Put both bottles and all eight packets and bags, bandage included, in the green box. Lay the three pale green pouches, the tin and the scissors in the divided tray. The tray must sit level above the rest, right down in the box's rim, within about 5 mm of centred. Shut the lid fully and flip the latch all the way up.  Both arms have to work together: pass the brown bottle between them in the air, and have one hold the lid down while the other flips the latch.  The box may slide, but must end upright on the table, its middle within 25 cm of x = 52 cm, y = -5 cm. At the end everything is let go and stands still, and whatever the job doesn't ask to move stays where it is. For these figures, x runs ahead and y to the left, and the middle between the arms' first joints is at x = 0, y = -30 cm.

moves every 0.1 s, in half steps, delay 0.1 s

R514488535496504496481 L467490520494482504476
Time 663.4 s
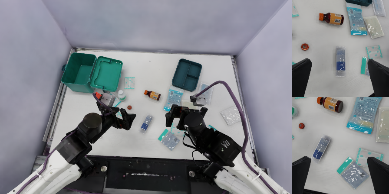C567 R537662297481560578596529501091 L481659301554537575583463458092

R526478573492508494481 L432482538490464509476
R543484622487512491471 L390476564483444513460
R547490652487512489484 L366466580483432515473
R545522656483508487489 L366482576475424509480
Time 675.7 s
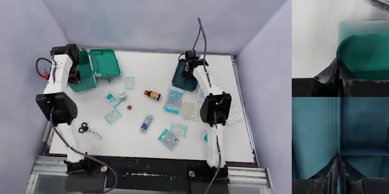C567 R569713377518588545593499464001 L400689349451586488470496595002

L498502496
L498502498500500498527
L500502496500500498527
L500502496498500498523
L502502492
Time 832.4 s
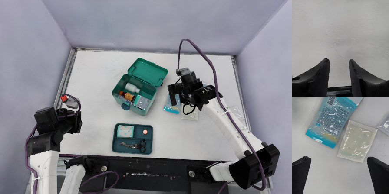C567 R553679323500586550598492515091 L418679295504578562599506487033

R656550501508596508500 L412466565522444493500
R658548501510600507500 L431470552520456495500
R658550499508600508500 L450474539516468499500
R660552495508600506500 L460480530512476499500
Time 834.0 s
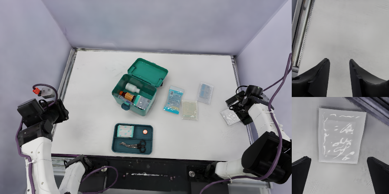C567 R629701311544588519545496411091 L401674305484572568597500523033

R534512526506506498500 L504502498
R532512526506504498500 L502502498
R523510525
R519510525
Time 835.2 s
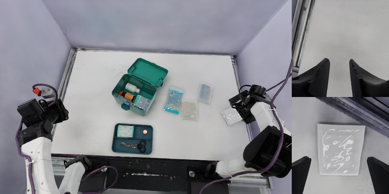C567 R634703313545587519542498409091 L401674305484572568597500523033

hold
hold
R498502496
R498502496
R498502496
R498502496
R498502496
R498502496
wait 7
R502520496498504502500
R506538496498508502500
R506550496498508502500
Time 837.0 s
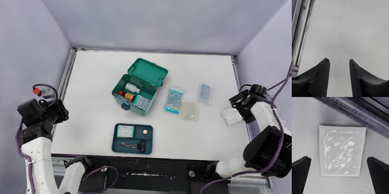C567 R635703314546587519542498409091 L401674305484572568597500523033

R506558496500508500500
R504548498502506500500
R506536502504506498500
R508524506506506498500
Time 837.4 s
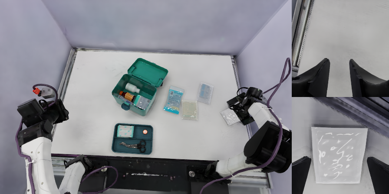C567 R634711313544588517541497409091 L401674305484572568597500523033

R506522506504506498500
R504522502
R502522500
R502518498502504498495
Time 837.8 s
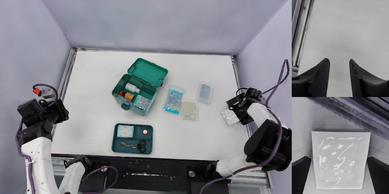C567 R635713314545588517540497409091 L401674305484572568597500523033

R502514498502504498495
R502510498502504498495
R502508500502504500491
R502508498502504500495
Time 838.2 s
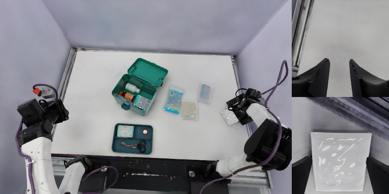C567 R635714314545587518540498409085 L401674305484572568597500523033

R500508498500504500491
R500508498500504500491
R500506498500504500495
R500504498500502500491
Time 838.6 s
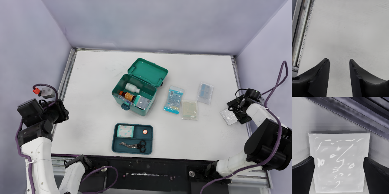C567 R635714314545587518540498408074 L401674305484572568597500523033

R500504496500502500491
R500504496498502500495
R500504496498500500491
R500504496498500500495
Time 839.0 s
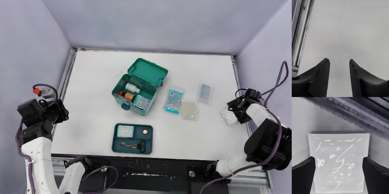C567 R635714314546587518539499408072 L401674305484572568597500523033

R500504496498500500495
R500504496498500500495
R500504496498500500506
R500502496
R500504496
R500504496
R500504496
R500504496
R500504496
R500464496498500500490
R498424496
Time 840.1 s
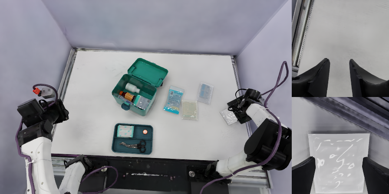C567 R636714314546587518539499408072 L401674305484572568597500523033

R498370496
R500318502
R501278510508500496490
R494268504508500496490
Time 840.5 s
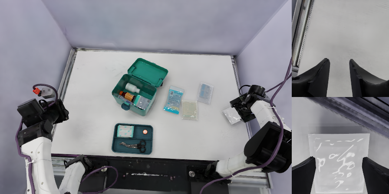C567 R636702314545588516538497408071 L401674305484572568597500523033

R452300493502486498490
R415332487496474500490
R361384492494450500490
R328414504496430498490
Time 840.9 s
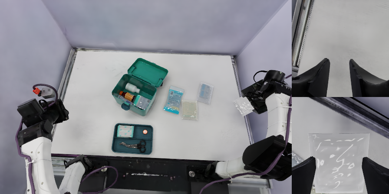C567 R633676317546586521542499409070 L401674305484572568597500523033

R314440511500420496490
R312460513504416496490
R317472515504416496490
R319476520506418496490
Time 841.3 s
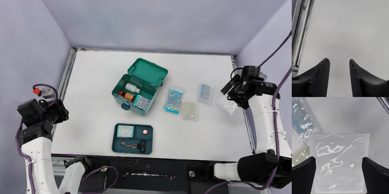C567 R605670320538586535572496431070 L401674305484572568597500523033

R321470530512418497490
R322466534514418499490
R322464534516416499490
R320464536516416499490
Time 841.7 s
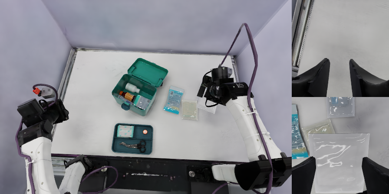C567 R578671323523586546593494465070 L401674305484572568597500523033

R320466540516412501490
R320466544516408505490
R320460548519404509490
R320454546521400511490
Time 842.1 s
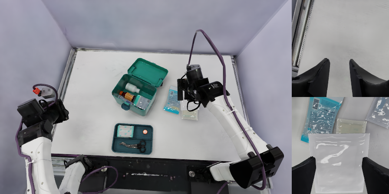C567 R553673325504586551600492505070 L401674305484572568597500523033

R314450545523398513490
R312452541523396513490
R310456537521400513490
R308460535519404513490
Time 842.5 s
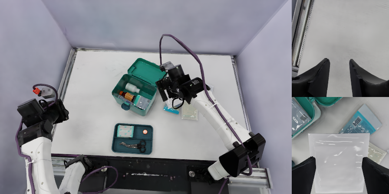C567 R530673331480584550588494547070 L401674305484572568597500523033

R307466531517418515490
R309472525515428515490
R333476514513440513490
R352476507511448511490
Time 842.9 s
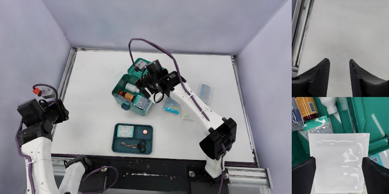C567 R503676338460581543567493574070 L401674305484572568597500523033

R386474497507458510490
R409468493505466510490
R447496485498474504490
R473524478490480499490
